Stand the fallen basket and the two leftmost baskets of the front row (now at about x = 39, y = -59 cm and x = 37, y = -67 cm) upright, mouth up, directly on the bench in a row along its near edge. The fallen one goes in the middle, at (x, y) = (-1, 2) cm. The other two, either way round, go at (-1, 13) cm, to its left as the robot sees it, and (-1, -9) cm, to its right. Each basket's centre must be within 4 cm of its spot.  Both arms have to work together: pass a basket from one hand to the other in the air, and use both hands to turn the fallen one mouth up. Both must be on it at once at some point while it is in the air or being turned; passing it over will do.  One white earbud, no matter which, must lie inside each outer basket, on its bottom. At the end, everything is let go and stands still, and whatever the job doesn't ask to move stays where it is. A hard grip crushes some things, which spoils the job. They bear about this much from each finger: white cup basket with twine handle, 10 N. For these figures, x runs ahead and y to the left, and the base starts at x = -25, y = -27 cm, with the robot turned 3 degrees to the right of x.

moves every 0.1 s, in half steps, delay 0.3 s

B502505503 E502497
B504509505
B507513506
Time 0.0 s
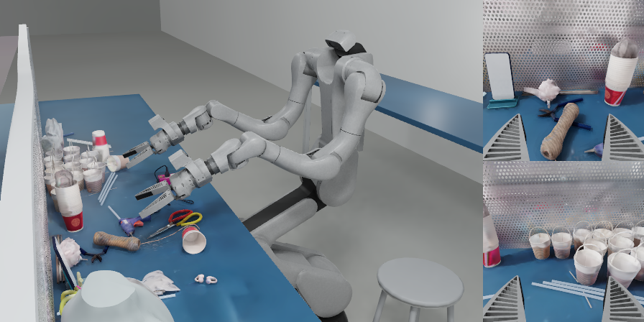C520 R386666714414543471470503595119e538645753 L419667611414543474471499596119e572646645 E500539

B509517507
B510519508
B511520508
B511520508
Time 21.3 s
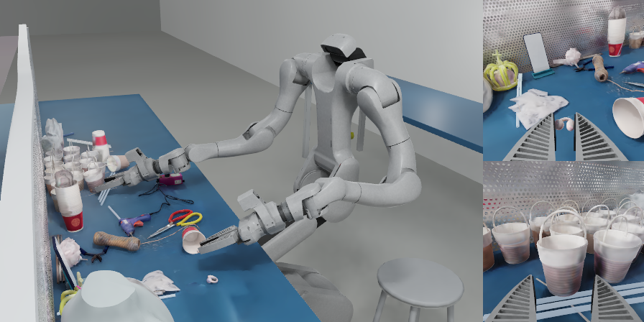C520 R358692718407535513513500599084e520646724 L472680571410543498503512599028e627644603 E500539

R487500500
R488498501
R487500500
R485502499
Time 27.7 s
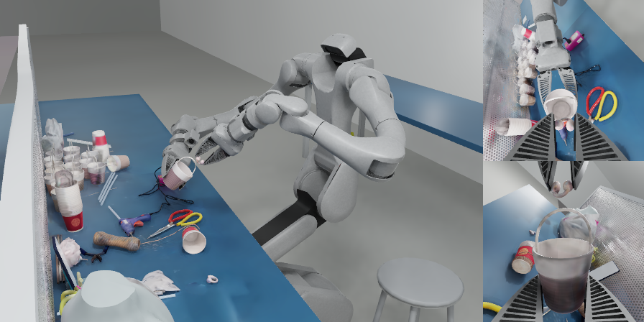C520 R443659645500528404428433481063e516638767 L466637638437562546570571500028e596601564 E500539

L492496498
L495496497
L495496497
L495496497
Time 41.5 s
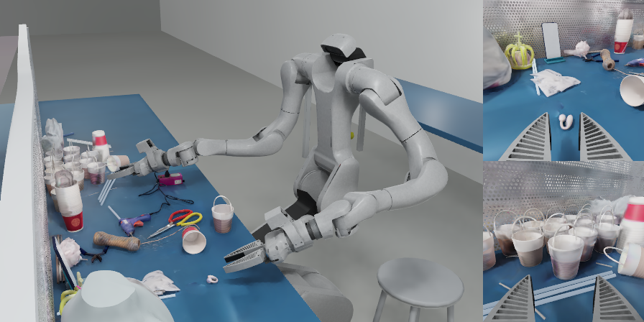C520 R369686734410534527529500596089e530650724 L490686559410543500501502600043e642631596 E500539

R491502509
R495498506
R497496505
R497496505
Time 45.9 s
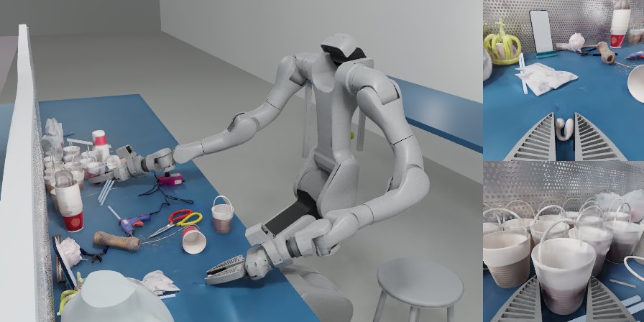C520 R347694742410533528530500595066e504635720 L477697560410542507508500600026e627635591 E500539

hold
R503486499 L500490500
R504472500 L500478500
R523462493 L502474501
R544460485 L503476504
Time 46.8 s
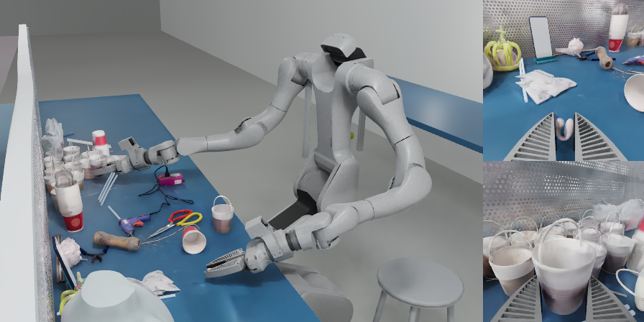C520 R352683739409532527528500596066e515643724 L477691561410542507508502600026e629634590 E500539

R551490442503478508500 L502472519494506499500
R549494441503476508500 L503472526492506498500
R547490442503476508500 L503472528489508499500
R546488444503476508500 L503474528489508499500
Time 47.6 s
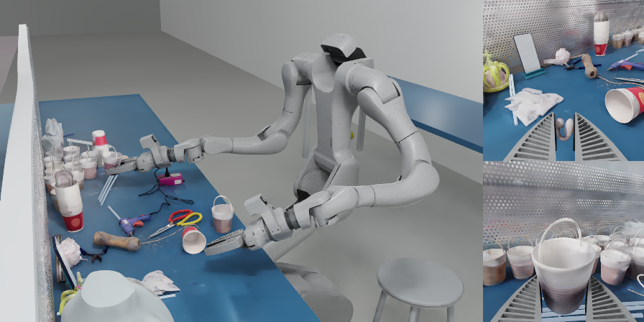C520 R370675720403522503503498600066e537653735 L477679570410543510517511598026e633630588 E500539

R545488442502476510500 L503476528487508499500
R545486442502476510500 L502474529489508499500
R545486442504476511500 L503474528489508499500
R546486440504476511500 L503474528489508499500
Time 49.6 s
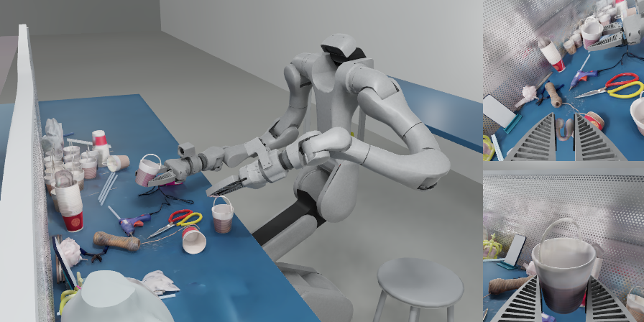C520 R416662659434495425428475565066e549654756 L478650603416550521547547575026e632614577 E500539

R541488440502476510500 L499470530488510501500
R541488440501474512500 L500470533489508499500
R541490440503474512500 L496472536489508499500
R541488442503476512500 L490474535487510500500
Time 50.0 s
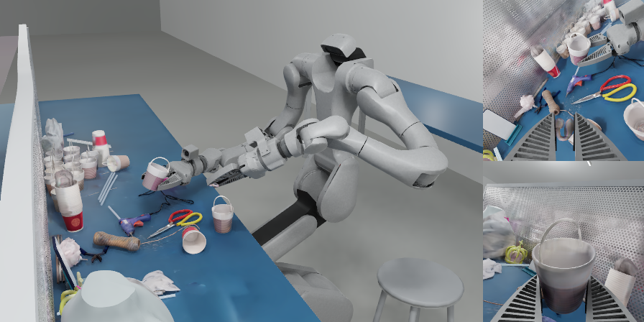C520 R425661647448492415420469551066e544653755 L477644609417551522551553568026e629611574 E500539

R541490442501476512500 L483478532488510501500
R541492442501476512500 L478480527490506502500
R522490462500486509500 L485484513495502502500
R518490466501488507500 L482488509495502502500
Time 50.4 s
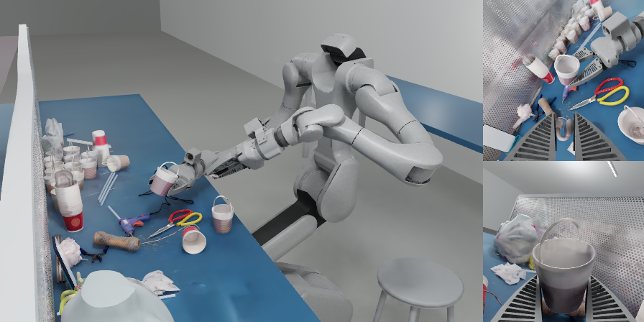C520 R434661635465491407414462535066e538653751 L476641617419554524556557560026e623607570 E500539

R528496460501484507500 L478502514
R528494460499484506500 L476494509496502503500
R514492475499492506500 L482490500
R512492479500494504500 L485496499
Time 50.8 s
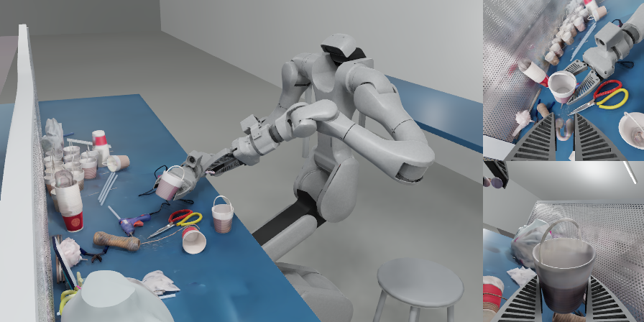C520 R440661628476491403413457525066e532652747 L473641621420555524558559557026e616605567 E500539

R517494477500492504500 L484502501
R517494477498492504500 L485502499
R513494482498492504500 L488500497
R512496484499494502500 L490500498
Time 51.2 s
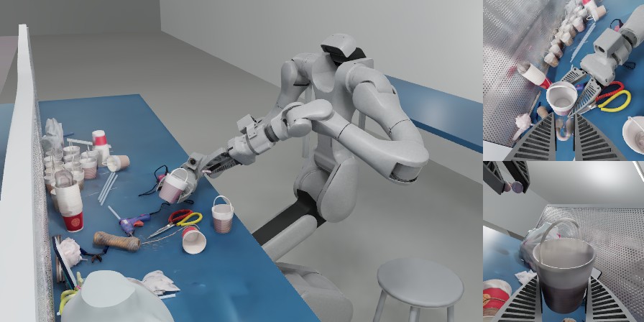C520 R442661624481491402413455521066e529651744 L471641622420555524558560556026e613605567 E500539

R509492485499494502500 L490502498
R512494484499494502500 L488502497
R509492485498496504500 L488502497
R508494488 L491500496
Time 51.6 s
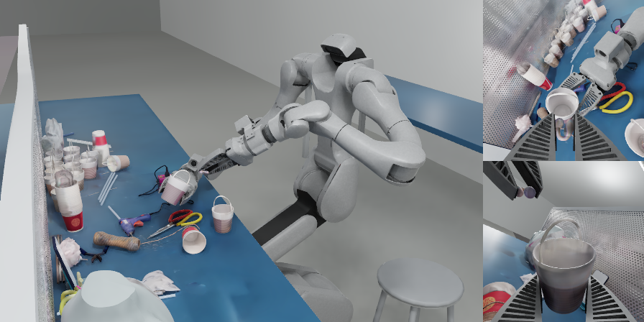C520 R445662621486492401413454516066e527651741 L469641623420555524558560556026e611605566 E500539

R506494492 L495500496
R504494495 L498500495
R504494495 L498500495
R504496495 L497500496
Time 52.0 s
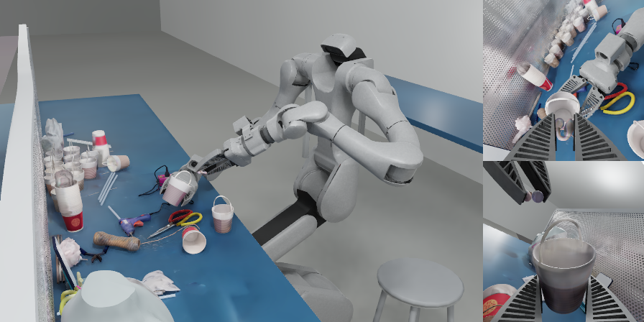C520 R445661620488491401413453515066e526650740 L468642623420554524557560556026e609606566 E500539

R504496495 L497500496
R503496495
R502496496
hold
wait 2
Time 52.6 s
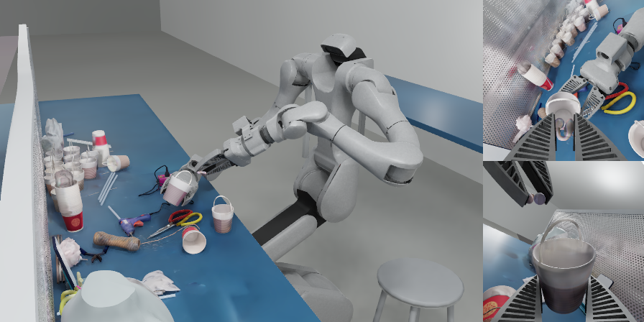C520 R446661619488491401413453515066e526650740 L468642622420554524557560556026e609606566 E500539

hold
L490510502502496501500
L479518503503492504500
L471520506505492504500
L471518506505494504500
L479510503
L482508505
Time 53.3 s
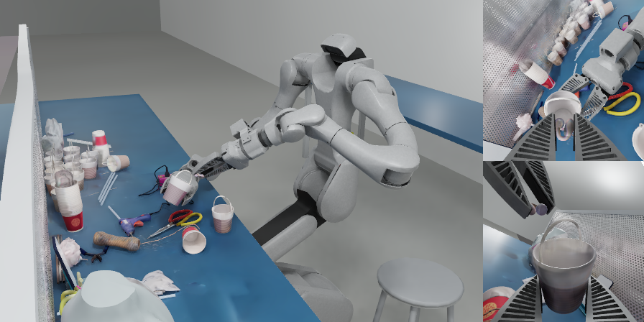C520 R446661619488491401413452515066e526650740 L464645623418553521554560559026e606609567 E500539

L481506507
L481502507
L484500506
L489498506
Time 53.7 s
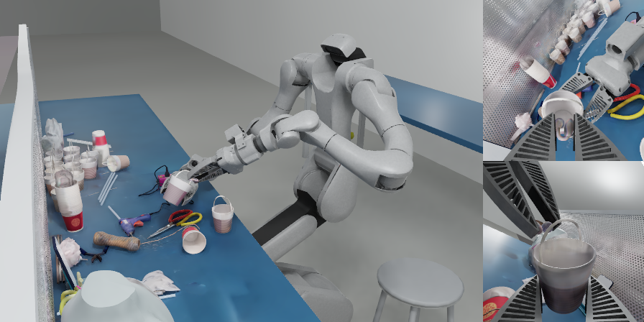C520 R446661619488490401413452515066e526650740 L461648623417552520552560561026e603612568 E500539

L490498507
L489500506
L491500505
L491498505
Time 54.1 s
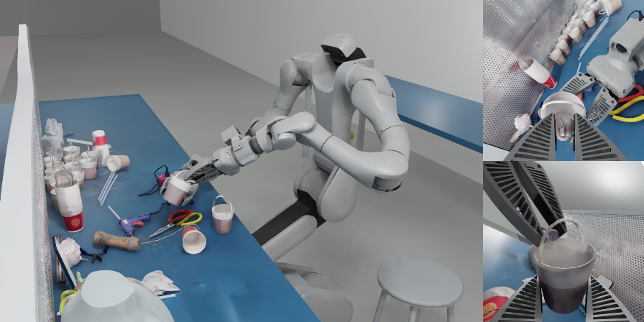C520 R446661619488490401413452515066e526650740 L458649624417552520552560561026e601613569 E500539

L490500507
L493498506502500501514
L498494504502500501507
L501496503
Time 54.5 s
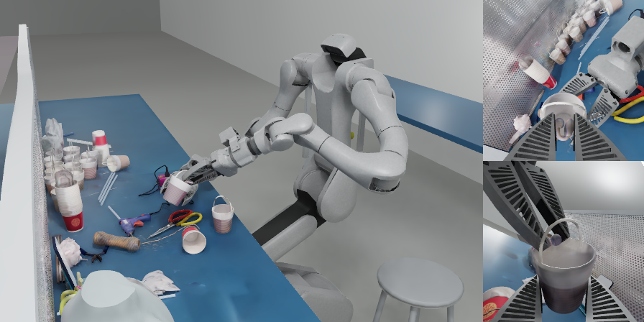C520 R446661619488490401413452515066e526650740 L456651624417552520552560561026e599614569 E500539

hold
hold
hold
hold
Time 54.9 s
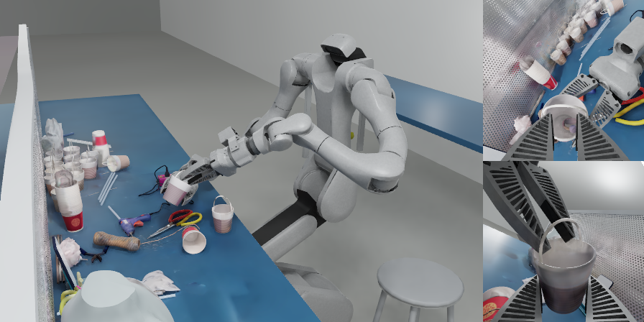C520 R446661619488491401413452515066e526650740 L456650624417552520552560561034e598614569 E500539

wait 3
L520488496
L538476489
L556478489
L563478488
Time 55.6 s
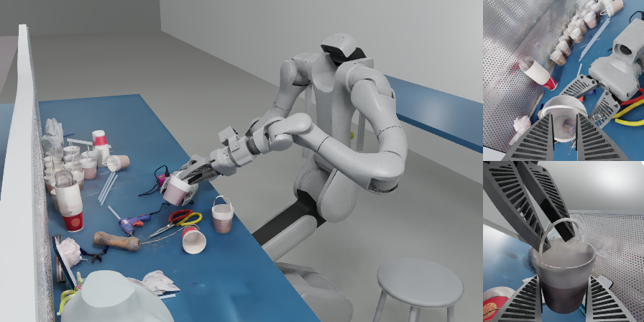C520 R446661619488491401413452515066e526650740 L457648624416551520551560562034e601613569 E500539

L554488494
R510500489505500494500 L544484490493508501511
R520500476509502486500 L541466479486514507511
R519502483508502488500 L534482489489512504507
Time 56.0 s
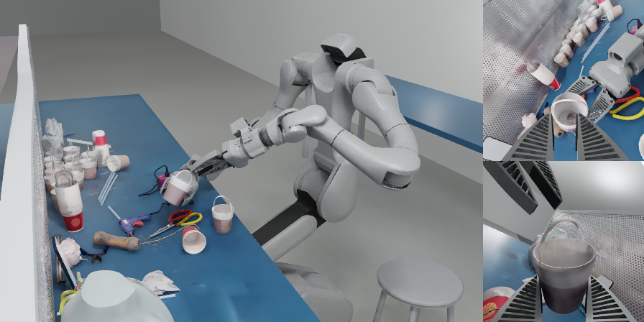C520 R446661619488491401413452515066e527651740 L467641621416550520551560561034e612609568 E500539

R530504474513504482500 L528484487487516505518
R539504459517506473500 L523462473482522511517
R551502453519506469500 L523464469477522511524
R552504451519506469500 L523468469477522511518
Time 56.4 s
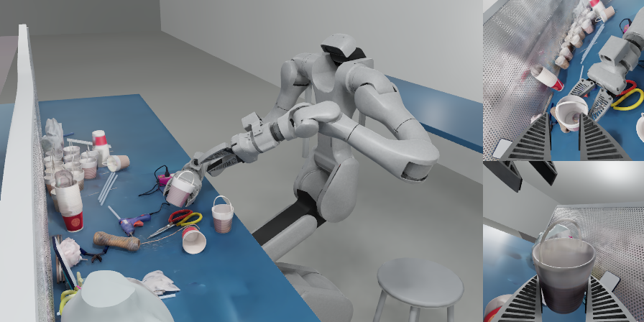C520 R450660613486499401409461513066e531652743 L472631616415547523551569551051e623603569 E500539

R555502453515506472500 L518472475482518509519
R559504455514506475500 L513482482489512506512
R555506457512504479500 L509482485491510505507
R555506462508502484500 L505490489494506504500
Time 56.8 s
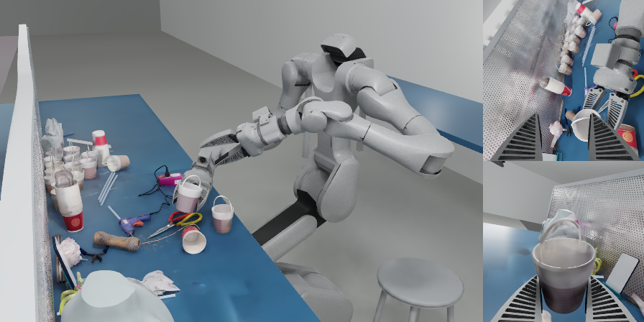C520 R460662603483516403403478514066e537653745 L476622609414543528551580532078e632600571 E500539

R555508464507504486500 L500500496
R557512467507504490500
R560514471507502490500
R561516473504502491500
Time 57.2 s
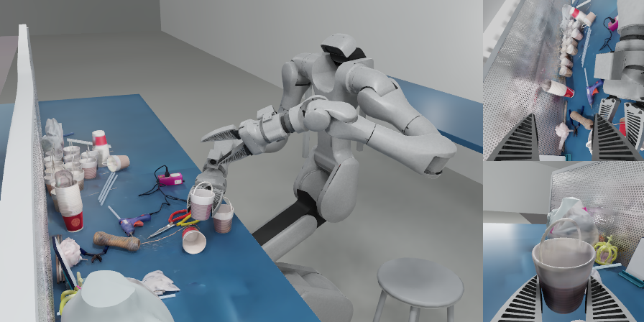C520 R472664595483525405402490515066e541655741 L477620607414542530550583526084e633601572 E500539

R560518475503502493500
R562522476503500495500
R559520477502500496500
R559524477502502496500
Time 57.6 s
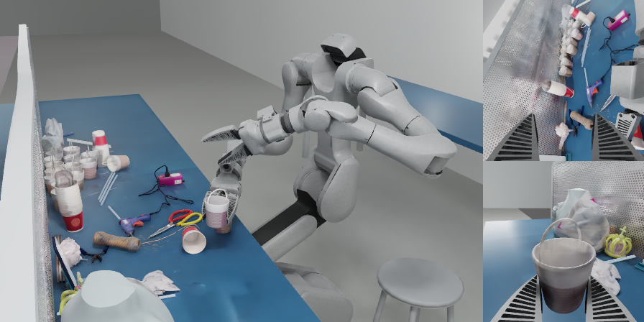C520 R484668590483530406401495516066e547655737 L477620607414542530550583526084e633601572 E500539

R559528479501502494500
R556534480
R552540483502500496500
R535550487
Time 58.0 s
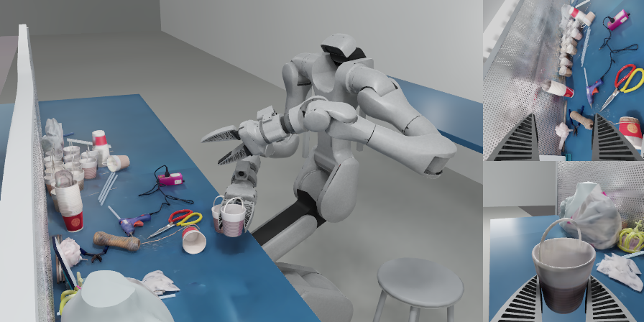C520 R495672585483531407401497517066e553656736 L477620607414542530550583526084e633601572 E500539

R517554492
R508544497
R505534498
R501530498
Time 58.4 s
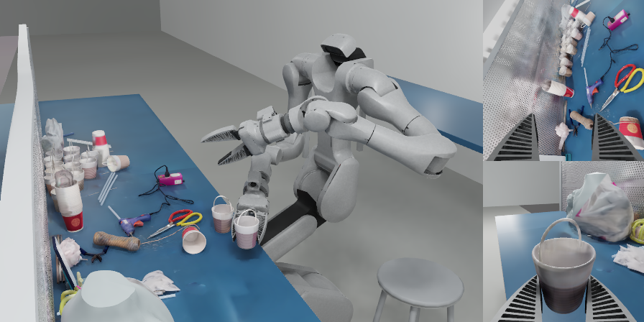C520 R504682582484533407401499517066e559656736 L477620607414542530550583526084e633601572 E500539

R500528500
R500522500
R500518500
R500514500
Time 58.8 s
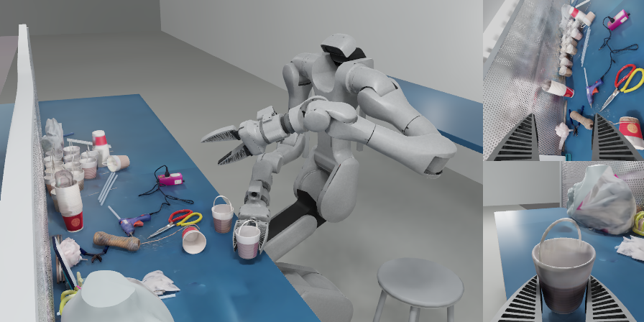C520 R505688582484533407401499517066e560656736 L477620607414542530550583526084e633601572 E500539

R501512498
R501514498
R500510500
R498508499
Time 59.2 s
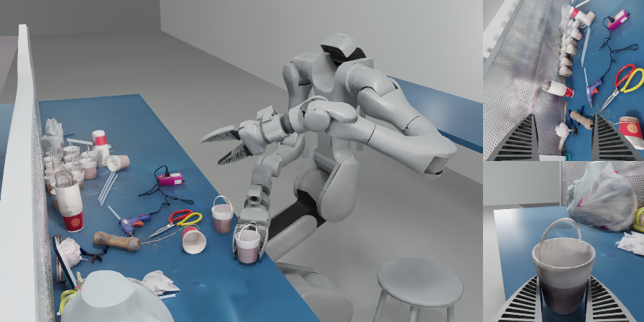C520 R505692582484533407401499517066e560656736 L477620607414542530550583526084e633601572 E500539

R498508499
R498504499
R499500497
hold
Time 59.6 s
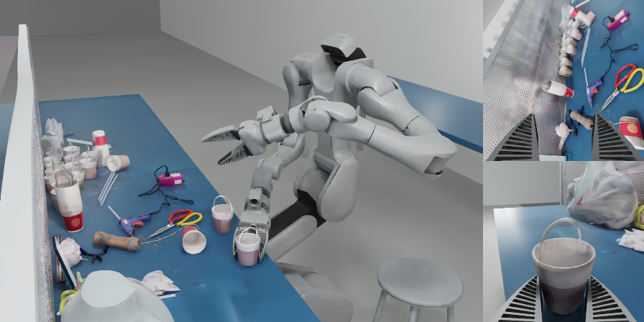C520 R505694582484533407401499517066e560656736 L477620607414542530550583526084e633601572 E500539

hold
hold
hold
R498498499500500500521
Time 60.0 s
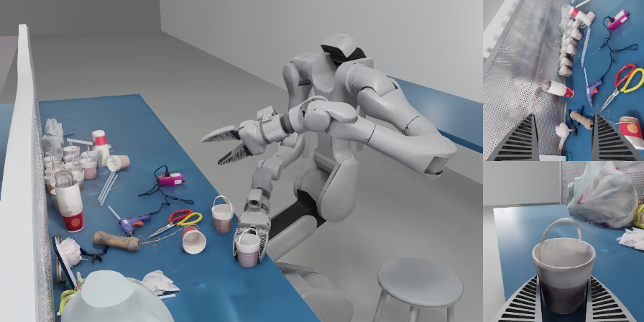C520 R505694582484533407401499517066e560656736 L477620607414542530550583526084e633601572 E500539

R498498499500500500521
R502488519500500500512
R506478538
R511470561
R515462571
